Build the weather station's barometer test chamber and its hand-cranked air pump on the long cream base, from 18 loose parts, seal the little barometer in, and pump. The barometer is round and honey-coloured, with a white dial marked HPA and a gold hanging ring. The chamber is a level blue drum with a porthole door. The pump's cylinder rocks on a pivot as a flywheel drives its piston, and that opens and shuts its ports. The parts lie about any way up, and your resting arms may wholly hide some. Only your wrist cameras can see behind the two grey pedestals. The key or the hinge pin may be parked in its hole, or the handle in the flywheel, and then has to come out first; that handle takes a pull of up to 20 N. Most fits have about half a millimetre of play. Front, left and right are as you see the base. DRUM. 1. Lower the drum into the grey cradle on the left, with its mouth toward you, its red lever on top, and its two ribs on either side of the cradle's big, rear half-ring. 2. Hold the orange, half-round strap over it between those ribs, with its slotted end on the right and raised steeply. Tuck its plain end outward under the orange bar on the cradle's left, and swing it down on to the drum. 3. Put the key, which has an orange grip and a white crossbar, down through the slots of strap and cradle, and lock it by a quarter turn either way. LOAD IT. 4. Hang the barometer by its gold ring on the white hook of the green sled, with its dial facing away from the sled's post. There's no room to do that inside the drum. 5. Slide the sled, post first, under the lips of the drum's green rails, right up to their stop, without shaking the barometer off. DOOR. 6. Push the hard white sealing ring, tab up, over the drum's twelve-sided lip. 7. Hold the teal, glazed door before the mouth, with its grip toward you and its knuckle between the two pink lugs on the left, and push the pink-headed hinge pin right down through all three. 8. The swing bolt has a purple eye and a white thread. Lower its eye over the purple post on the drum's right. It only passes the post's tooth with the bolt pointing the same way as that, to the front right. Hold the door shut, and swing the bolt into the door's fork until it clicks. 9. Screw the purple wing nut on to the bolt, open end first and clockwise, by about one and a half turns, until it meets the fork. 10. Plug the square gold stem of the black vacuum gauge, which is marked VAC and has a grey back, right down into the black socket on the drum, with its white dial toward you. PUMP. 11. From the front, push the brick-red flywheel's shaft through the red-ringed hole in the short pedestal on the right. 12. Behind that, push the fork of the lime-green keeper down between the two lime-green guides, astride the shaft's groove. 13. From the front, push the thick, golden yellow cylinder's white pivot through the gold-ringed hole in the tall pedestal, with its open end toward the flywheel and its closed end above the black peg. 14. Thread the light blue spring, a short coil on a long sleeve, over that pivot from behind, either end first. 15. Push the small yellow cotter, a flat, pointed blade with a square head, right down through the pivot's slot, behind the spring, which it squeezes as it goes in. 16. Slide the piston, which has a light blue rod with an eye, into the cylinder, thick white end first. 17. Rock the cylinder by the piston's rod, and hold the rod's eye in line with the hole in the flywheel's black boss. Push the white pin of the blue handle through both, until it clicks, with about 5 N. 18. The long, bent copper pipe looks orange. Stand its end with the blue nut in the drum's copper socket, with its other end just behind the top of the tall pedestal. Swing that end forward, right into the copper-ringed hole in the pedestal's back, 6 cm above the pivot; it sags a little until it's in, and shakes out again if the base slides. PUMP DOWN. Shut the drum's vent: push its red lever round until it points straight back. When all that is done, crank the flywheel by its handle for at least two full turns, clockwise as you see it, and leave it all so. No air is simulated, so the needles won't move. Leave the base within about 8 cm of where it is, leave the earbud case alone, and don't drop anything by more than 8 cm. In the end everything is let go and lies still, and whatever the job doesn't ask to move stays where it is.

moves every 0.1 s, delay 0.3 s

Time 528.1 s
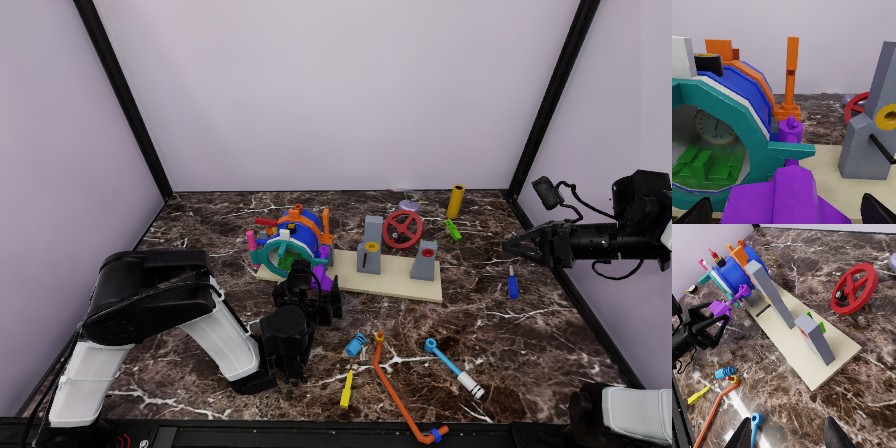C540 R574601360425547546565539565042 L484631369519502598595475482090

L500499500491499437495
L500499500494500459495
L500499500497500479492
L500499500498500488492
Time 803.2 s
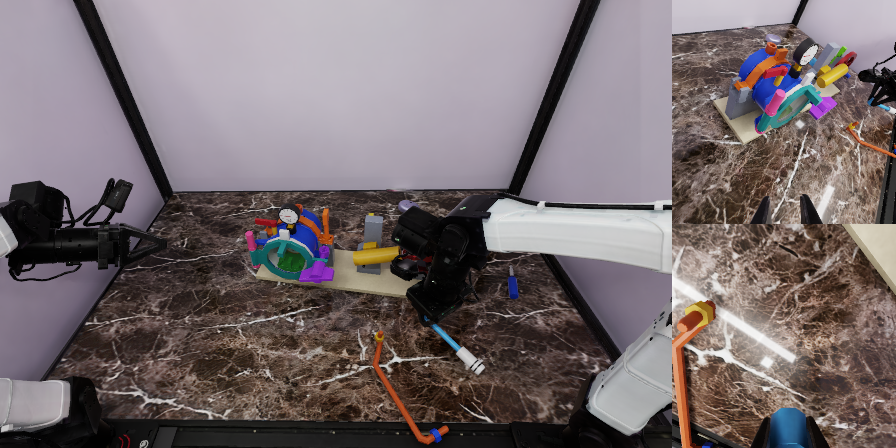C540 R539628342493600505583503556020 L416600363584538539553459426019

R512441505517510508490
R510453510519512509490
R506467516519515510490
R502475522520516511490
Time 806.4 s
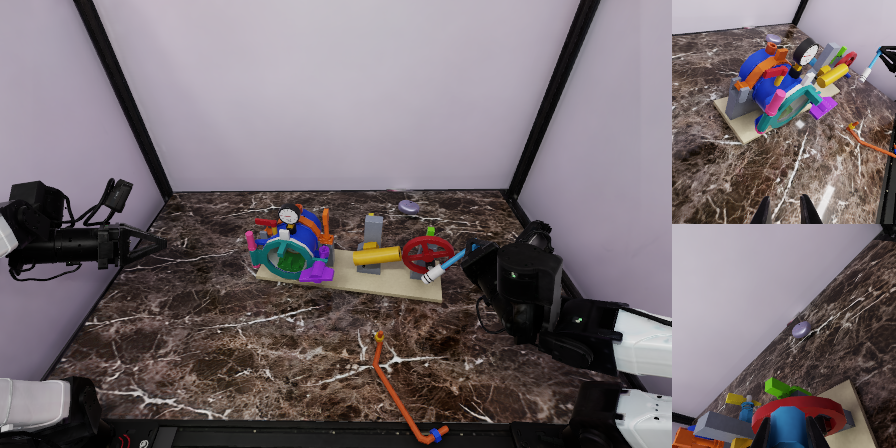C540 R564605365505515599560579485020 L416600363584538539553459426019

R507490504517511529490
R498495509515509525490
R490494512512505520490
R488491512511503517490
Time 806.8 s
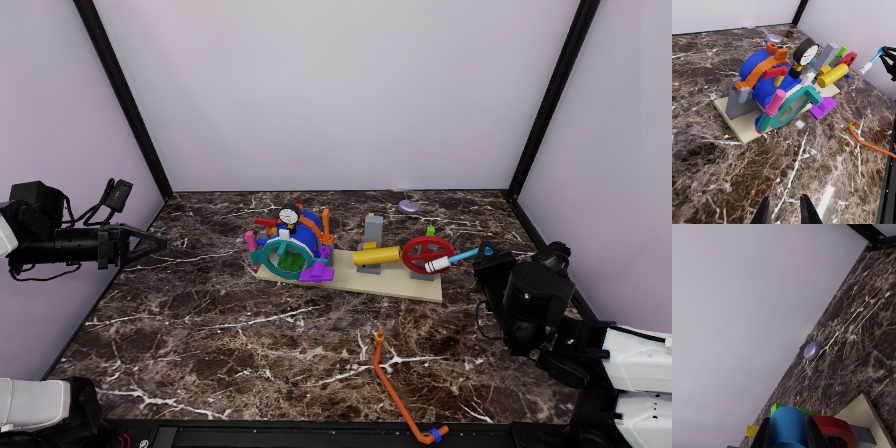C540 R568607364514506599543589489020 L416600363584538539553459426019

R489487510510501515490
R490482509511501514490
R492482507509501512490
R492483508508501510490
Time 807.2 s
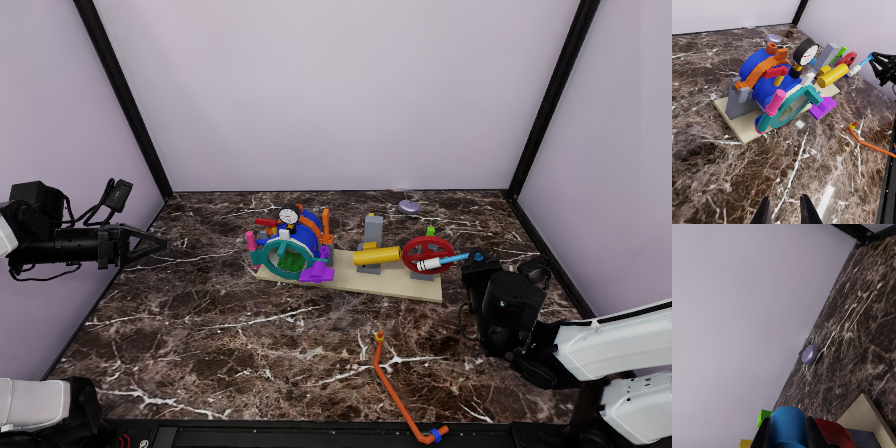C540 R566613368518504598537592489020 L416600363584538539553459426019

R493482508508501510490
R492485509507500509490
R492488509506500508490
R492489509506500508490
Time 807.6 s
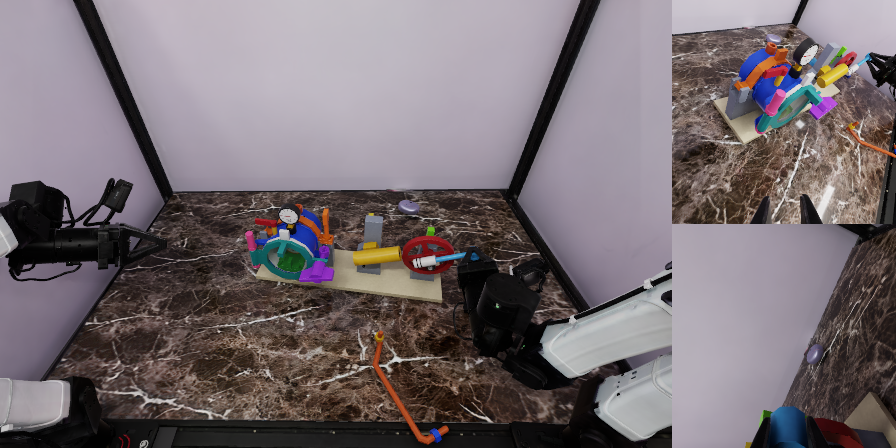C540 R564614369518502598534594491020 L416600363584538539553459426019

R491487509506500508490
R492485508506500508490
R494483507506500508490
R495482506506500507490
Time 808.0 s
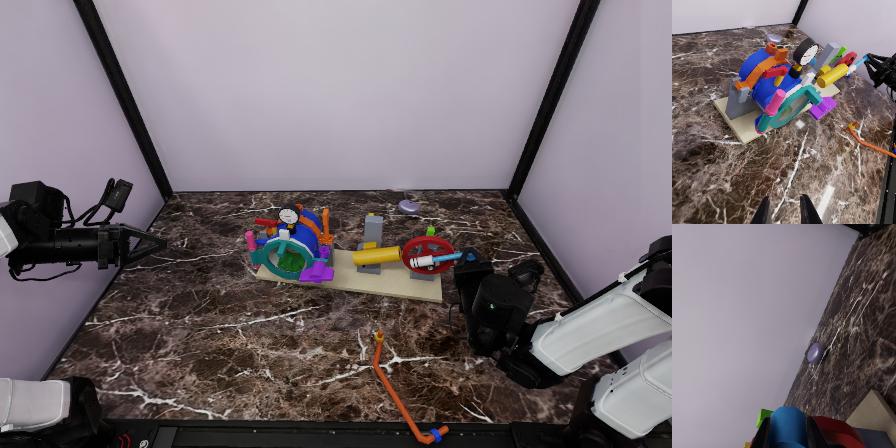C540 R563616370518503598534594491020 L416600363584538539553459426019

R495484506506500507490
R495484505506499506490
R496487505505499506490
R498492503503500503490
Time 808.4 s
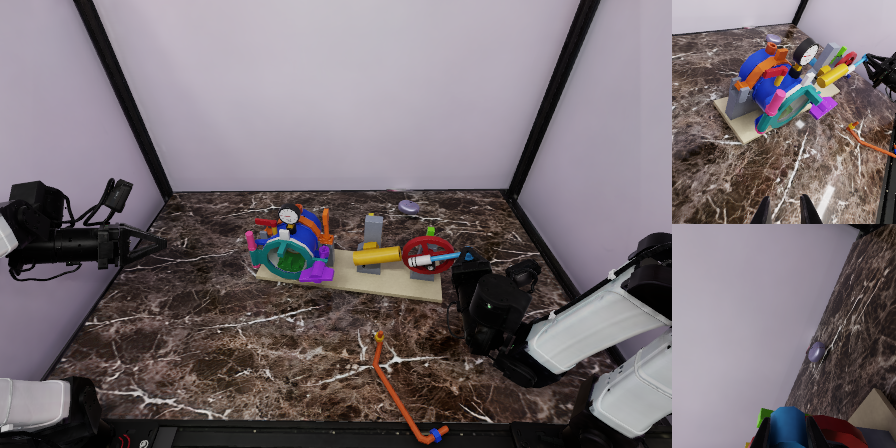C540 R563615370518501598532594493020 L416600363584538539553459426019

R499496501
R498499500
hold
R499502500
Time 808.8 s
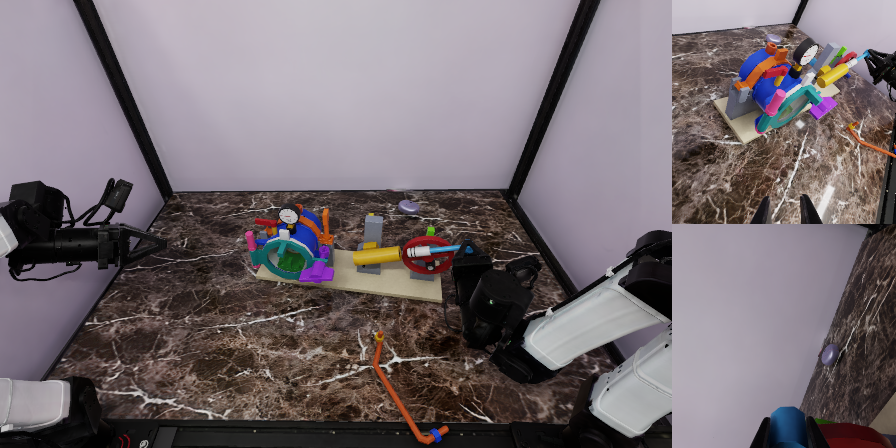C540 R562611372519498598527596497020 L416600363584538539553459426019

R499502500
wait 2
R497501499500499500490
R495500499
R494501499500499501490
R494500499
R492501499501498501490
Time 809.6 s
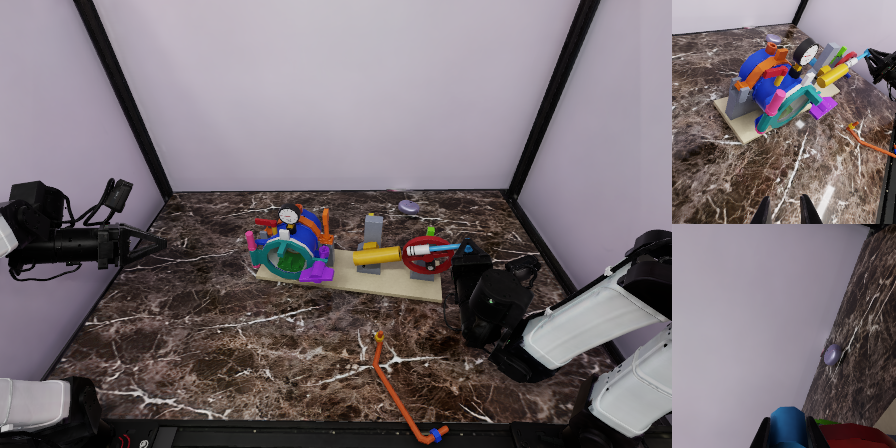C540 R562612372519498598527596497020 L416600363584538539553459426019

R492502498
R495500499
R496498498
R498495499
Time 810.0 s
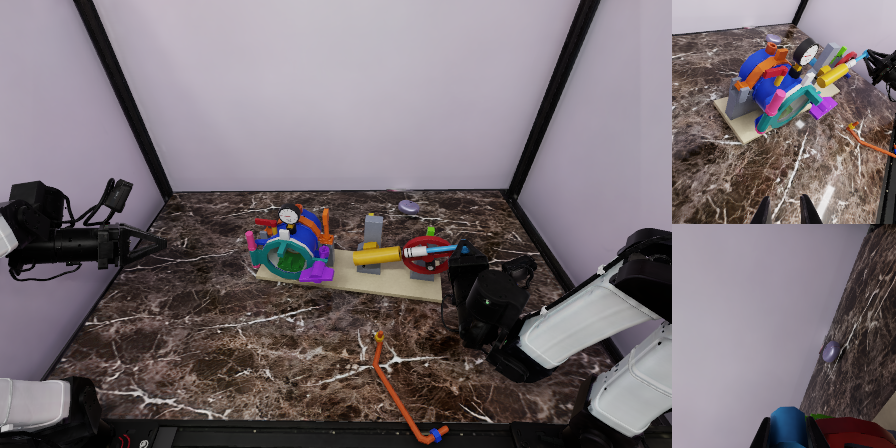C540 R560613372518498598528596496020 L416600363584538539553459426019

R498496499
R499497499
R499497499
R499498499
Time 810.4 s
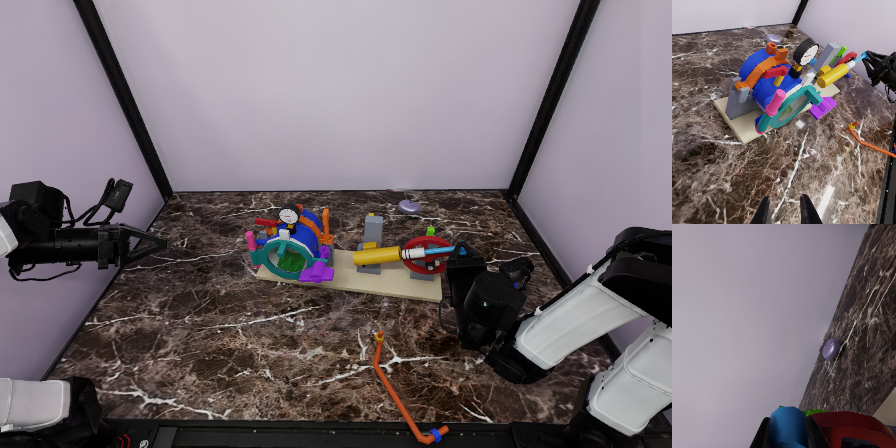C540 R560613372517498598527596497020 L416600363584538539553459426019

hold
hold
hold
hold
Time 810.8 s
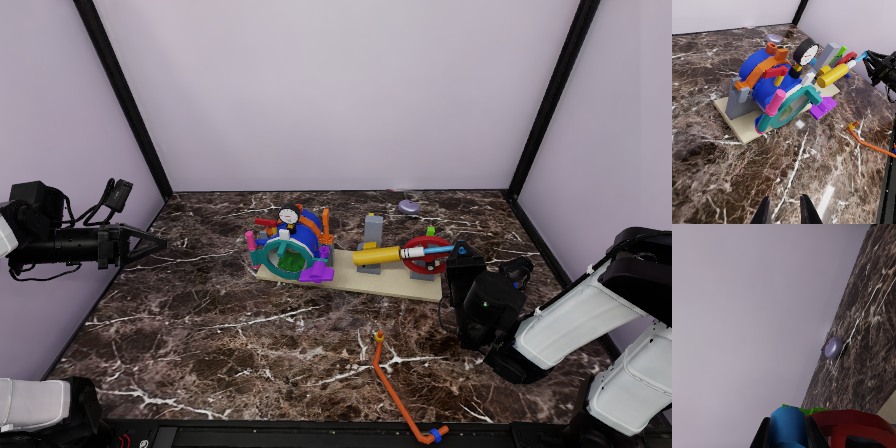C540 R559613372517497599527596498020 L416600363584538539553459426019

hold
R499500500
R497501500
R497501500
R498502500
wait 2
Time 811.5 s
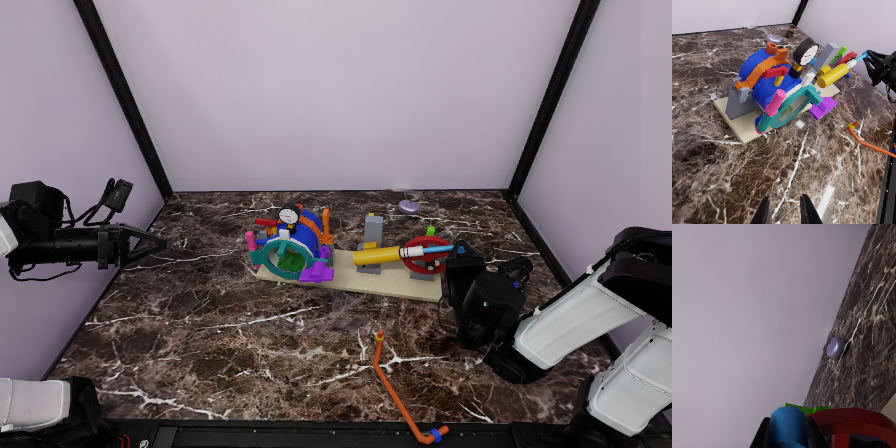C540 R559612372517497599526596498020 L416600363584538539553459426019

hold
hold
hold
hold
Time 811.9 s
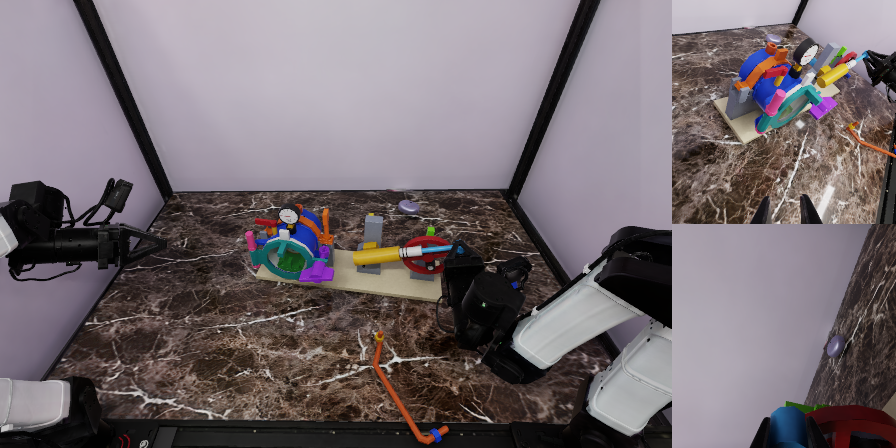C540 R558612372517497599526596498020 L416600363584538539553459426019

R499501500
R498501500
hold
hold
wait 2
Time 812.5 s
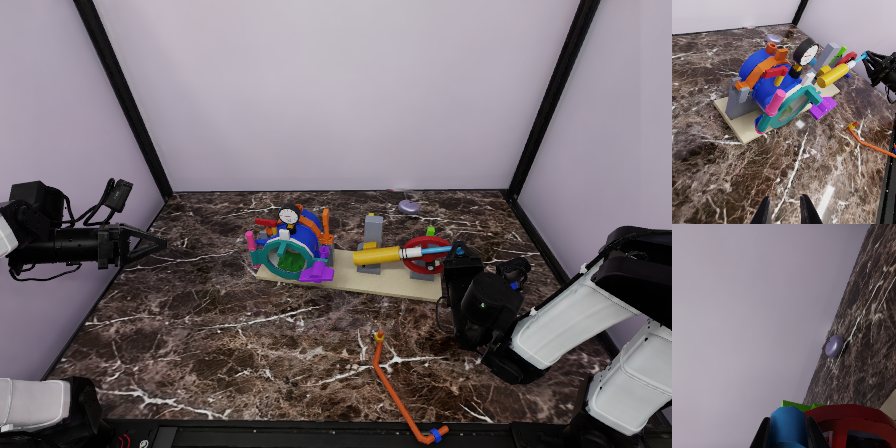C540 R558613372517497599527596498020 L416600363584538539553459426019

R497500500
R496501501
R496501501
R498501501
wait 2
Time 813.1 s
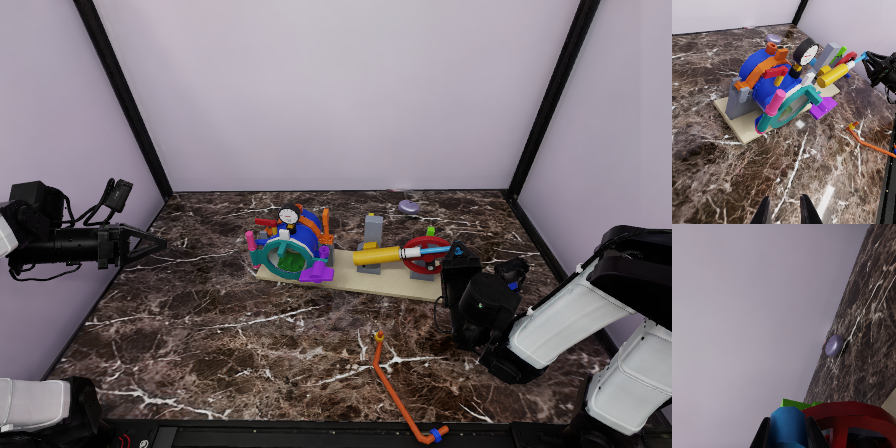C540 R557613372517497598527596498020 L416600363584538539553459426019

hold
R497501500500501500490
R495501501500502501490
R491502501
R491503502
R491503502
R491503502
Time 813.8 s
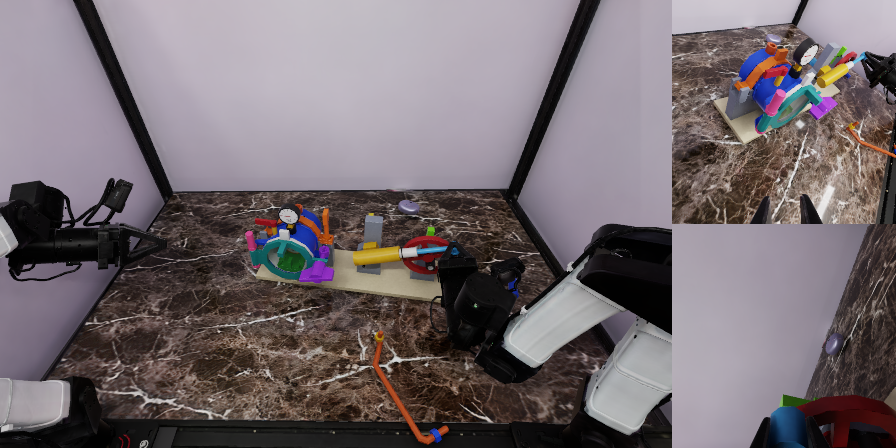C540 R555614372518497598527596498020 L416600363584538539553459426019

R490503502
R490503502500500501490
R490503502
R491503502
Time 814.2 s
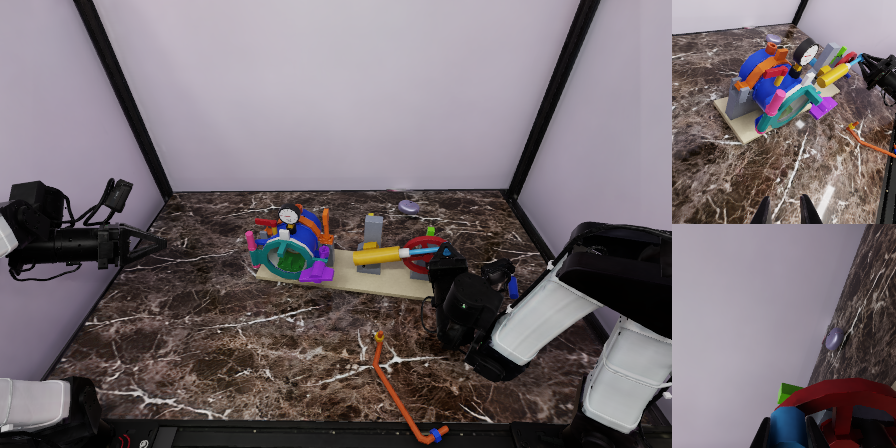C540 R552615373518497598527596498020 L416600363584538539553459426019

R490504502
R489505502
R488505502
R488504502500499500490
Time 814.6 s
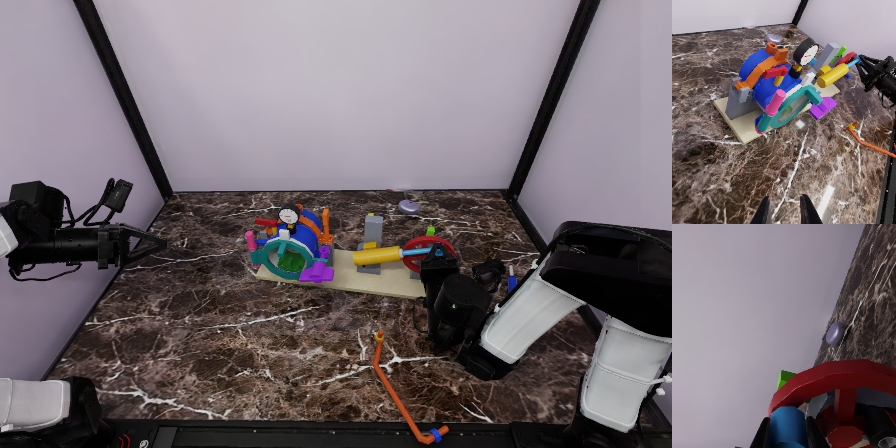C540 R548616374517498598527596498020 L416600363584538539553459426019

R492503501
R493503501
R493503501
R492503501
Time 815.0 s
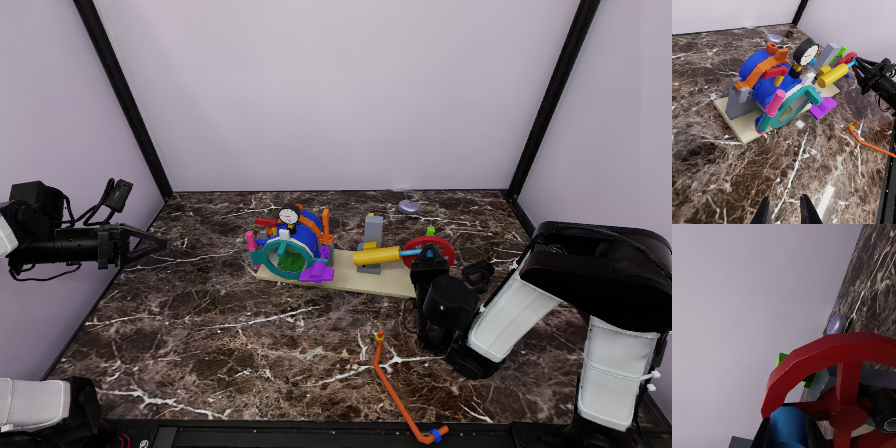C540 R544618375517498599527596498020 L416600363584538539553459426019

R492503501
R493503501
R493503501
R495502501
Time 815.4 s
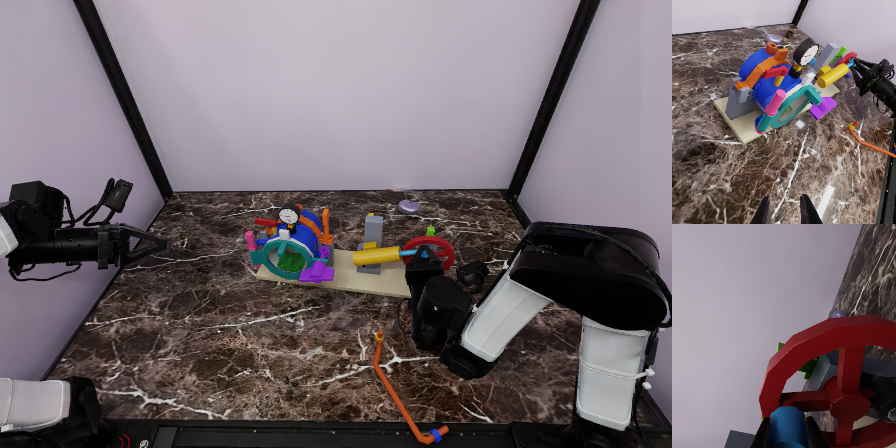C540 R542618375517497599527596498020 L416600363584538539553459426019

R498501500
hold
hold
hold
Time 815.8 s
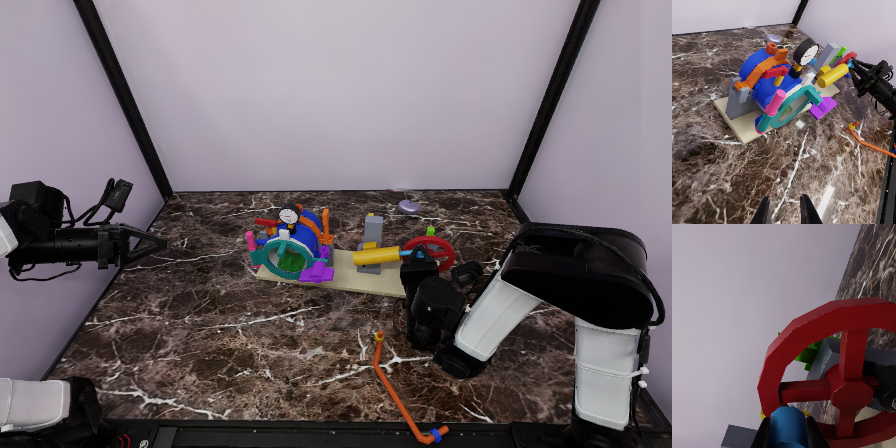C540 R540619375517497598527596498020 L416600363584538539553459426019

R500501500500500500526
R500501500500500500526
R500501500500500500524
hold
R500502500
hold
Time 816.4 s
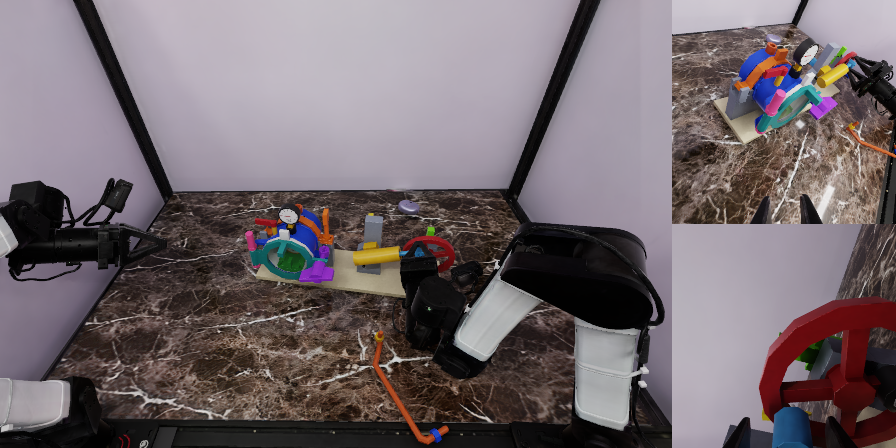C540 R540619375517497598526597498044 L416600363584538539553459426019

hold
R499501493
R498502487
R498502482
R501502482
R505503485
R508503490499503499500
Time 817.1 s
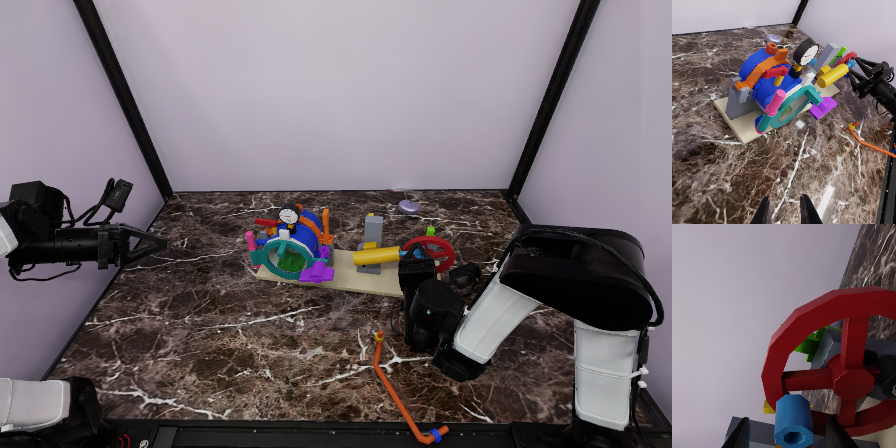C540 R537619372515497599525597499044 L416600363584538539553459426019

R507502491
R507502491499502499500
R506502489
R506502488
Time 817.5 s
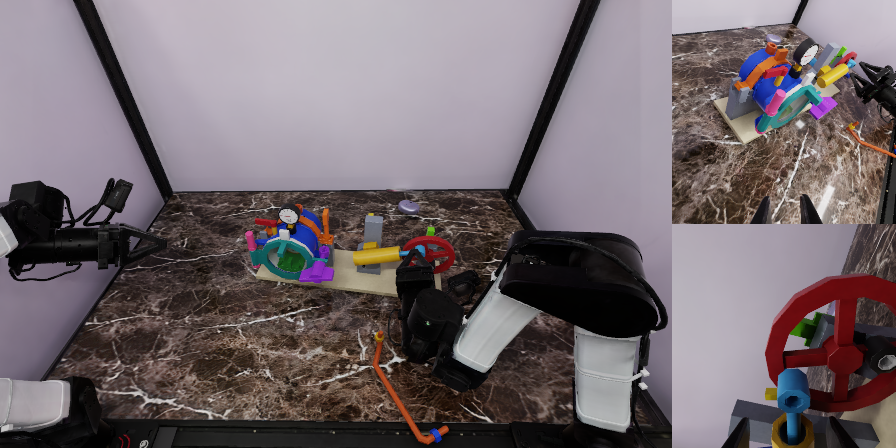C540 R537619369517498599526597498044 L416600363584538539553459426019

R506501490499501498500
R507500493
R507499496
R508499497
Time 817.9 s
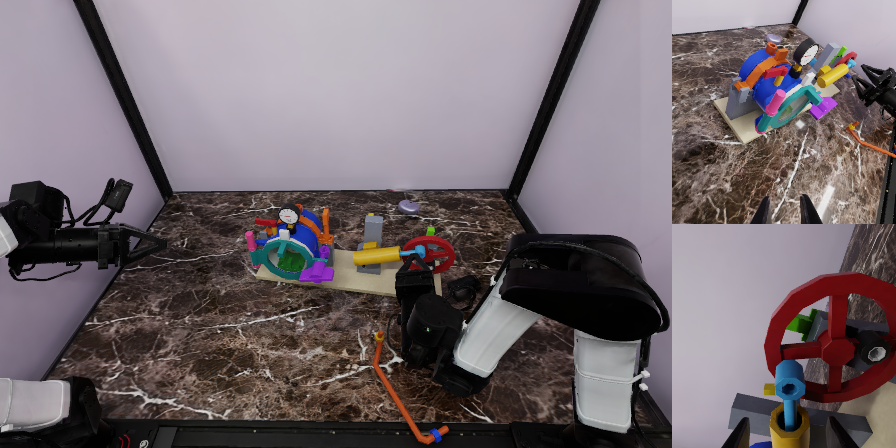C540 R536620366516498599526596497044 L416600363584538539553459426019

R507499498
R507499498
R505497498
R503496499
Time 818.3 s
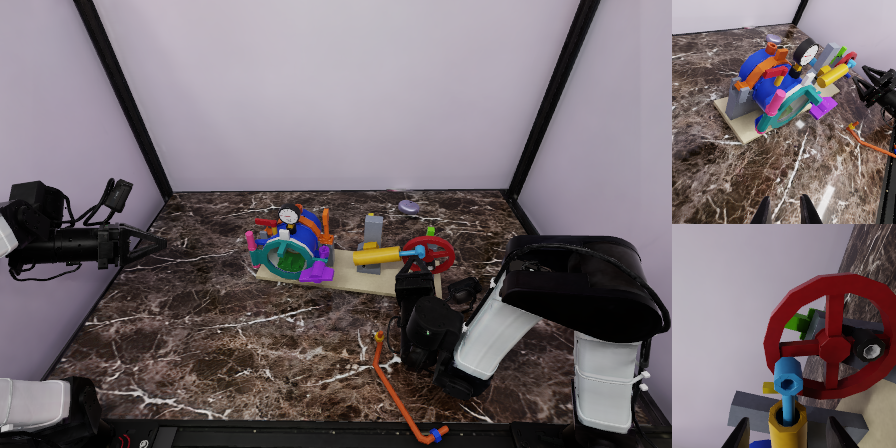C540 R537620366517498599527596497044 L416600363584538539553459426019

R502497500
hold
hold
hold
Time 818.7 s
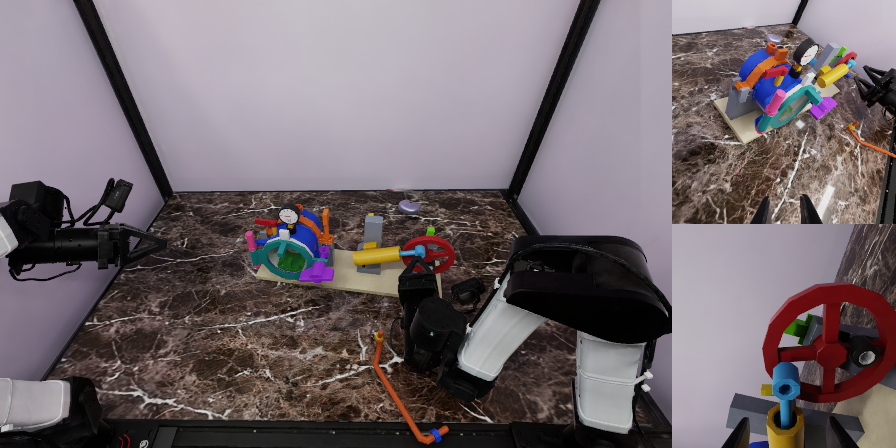C540 R538619366517498599527596497044 L416600363584538539553459426019

hold
R498496498498496495500
R495492495496491489500
R493491492494487483500
R487495490493484478500
R482507489491482473500
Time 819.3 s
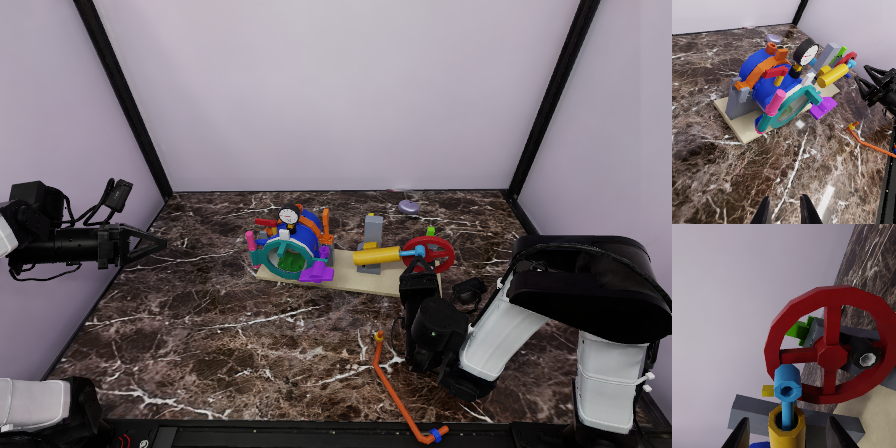C540 R539618365516499599529596497044 L416600363584538539553459426019

R479517489489481470500
R477523489488480469500
R476525489488480470500
R476528487487480470500
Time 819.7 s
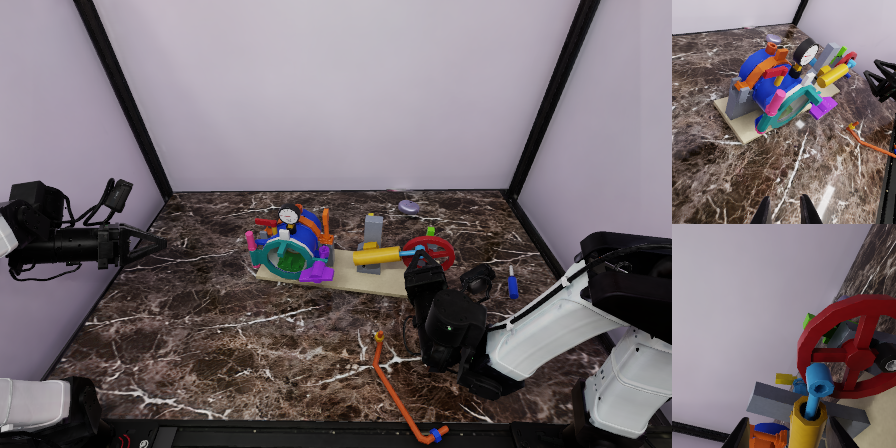C540 R537613362503502600541591497044 L416600363584538539553459426019

R475531487487480470500
R475529485487481472492
R475526485487481474492
R475524484487481475494
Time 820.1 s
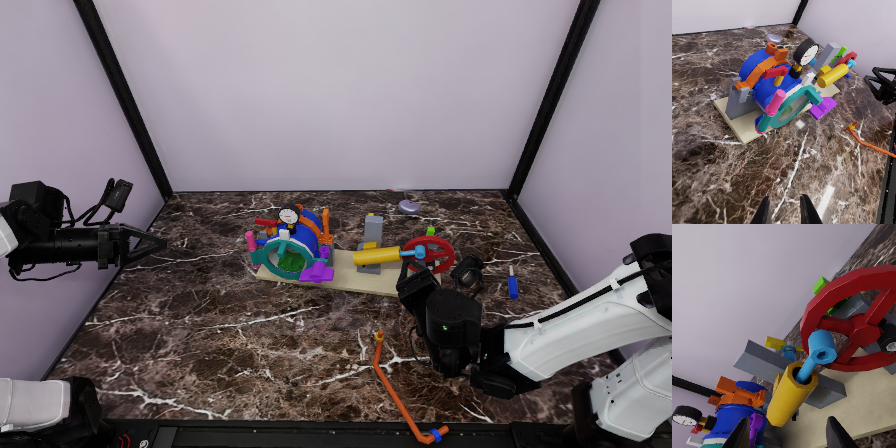C540 R532617359487513598561579498044 L416600363584538539553459426019

R476522483487481476500
R479523481487482476500
R481523479487482477500
R485523477486482477500
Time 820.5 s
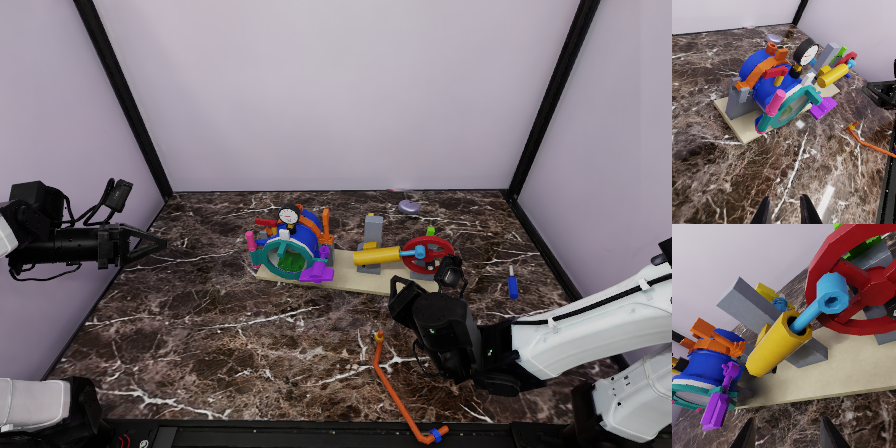C540 R526623355475528593577564501037 L416600363584538539553459426019

R488521476486483477500
R491519475485483478500
R493519473485483478500
R497519472484484478500
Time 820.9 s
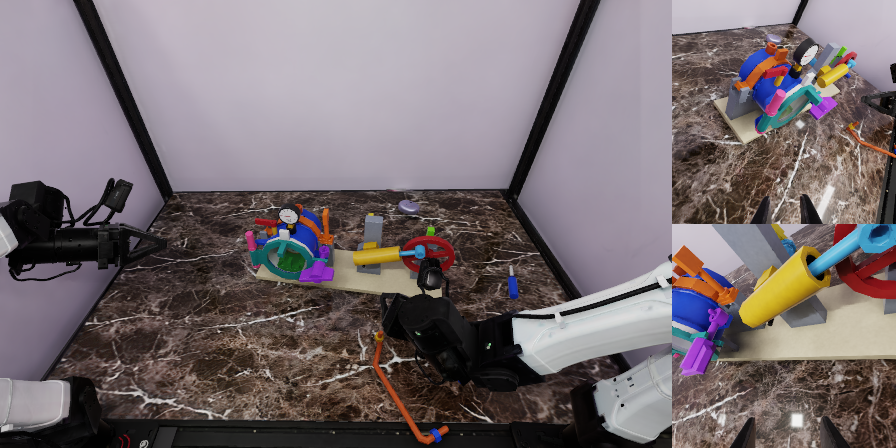C540 R522629349467545583587549508037 L416600363584538539553459426019

R500518470484484478500
R502517469484484478500
R505515468483485478500
R507514467483485478500
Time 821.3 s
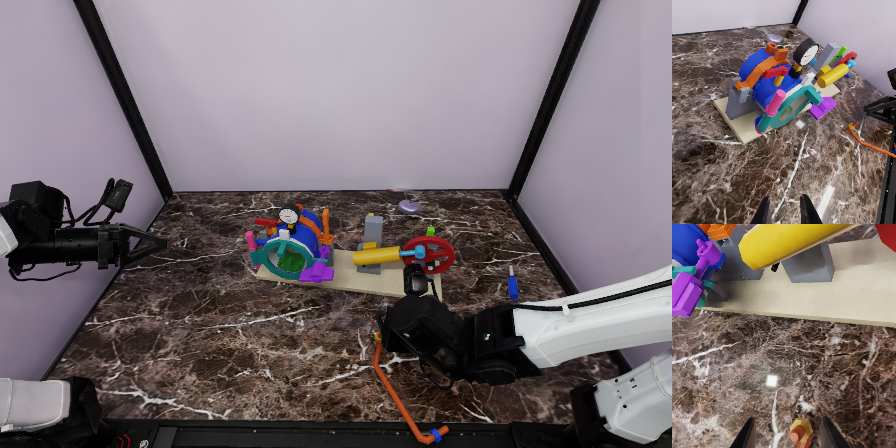C540 R520634342465562571593534516037 L416600363584538539553459426019

R508513466482486478500
R508514466482486478500
R508515466481487477500
R508514474486490481500
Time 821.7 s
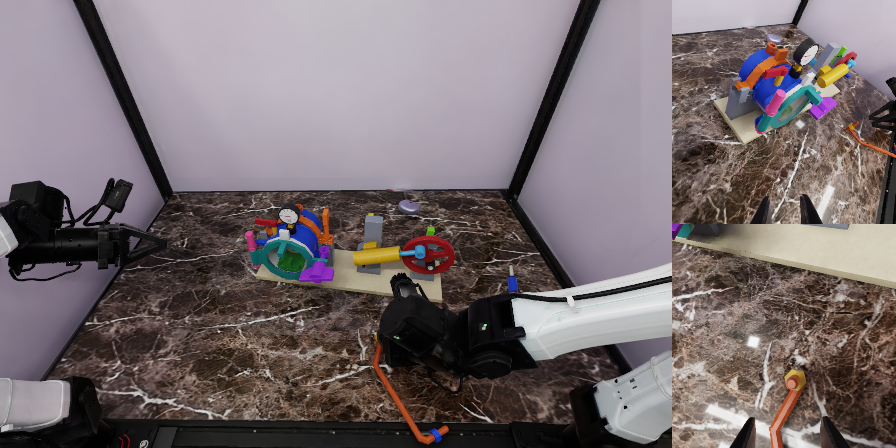C540 R520636333468578554594520526037 L416600363584538539553459426019

R506513476487492482500
R505511478488493484500
R502509479488493485500
R502506483490495488500
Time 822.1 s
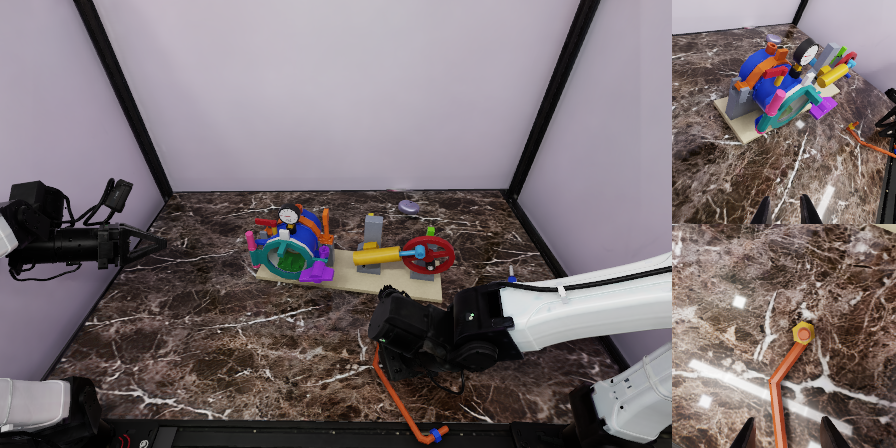C540 R521639327475588541594511533037 L416600363584538539553459426019

R503506485491496489500
R503505486492496490500
R502505487492496490500
R501505487492496490500
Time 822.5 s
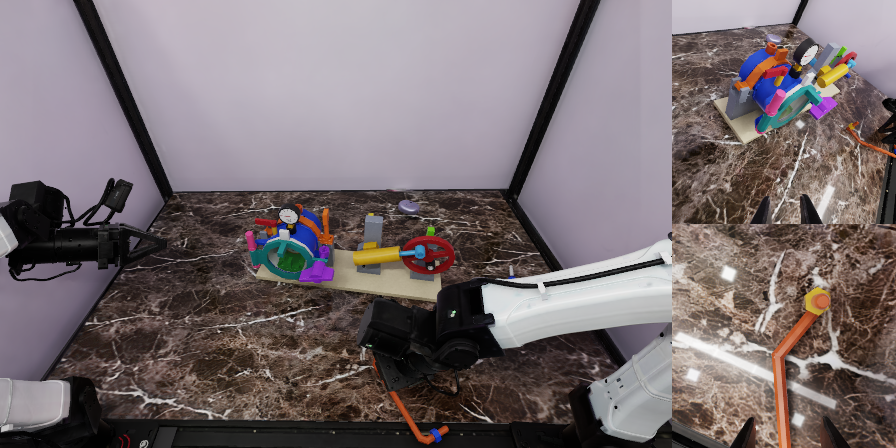C540 R520641322482593532593506537037 L416600363584538539553459426019

R501504487492496490500
R502503489494497491500
R503502491496498493500
R504501494497499494500
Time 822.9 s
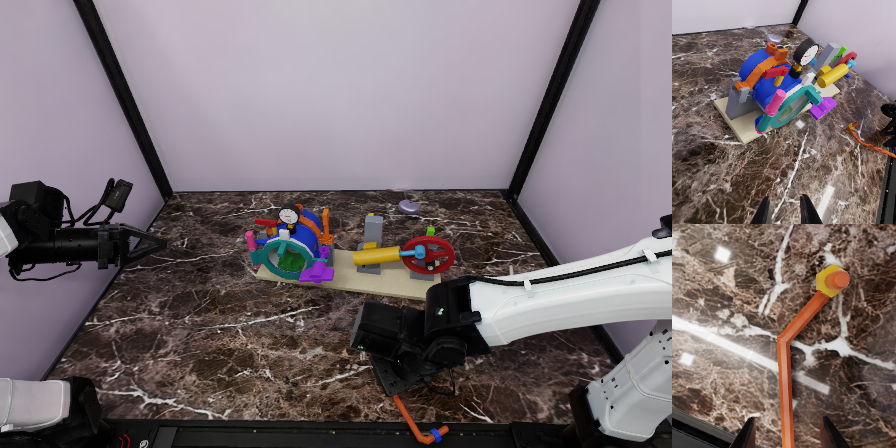C540 R519642319487596524591502540037 L416600363584538539553459426019

R503500496498500495500
R503500497498500496500
R502500498499500496500
R502501498499500497500
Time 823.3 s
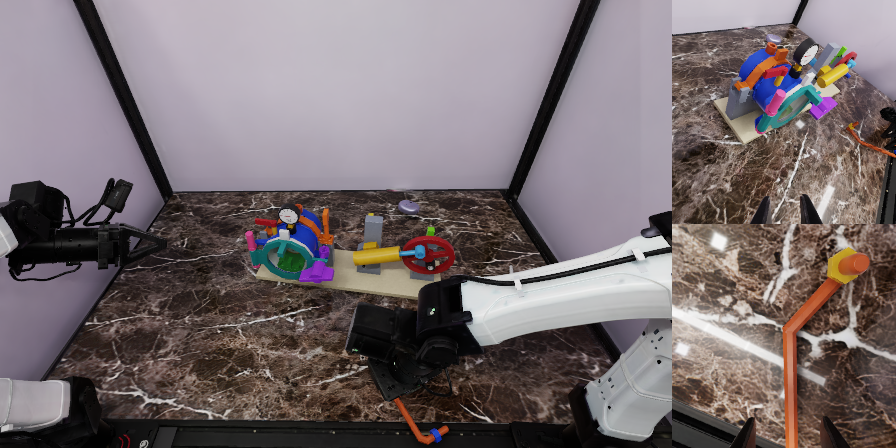C540 R520643318488597523591501542037 L416600363584538539553459426019

R502501498
R502501499
hold
hold
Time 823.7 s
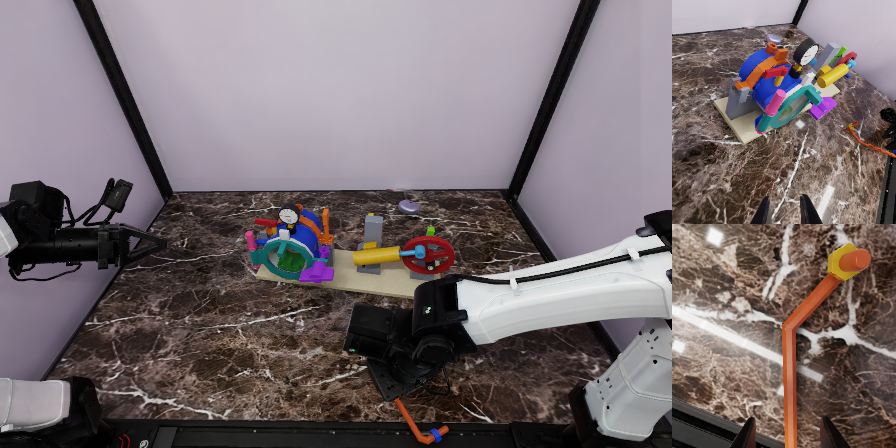C540 R520643317491597521591499542037 L416600363584538539553459426019

hold
hold
R497502502
R495504503500501502500
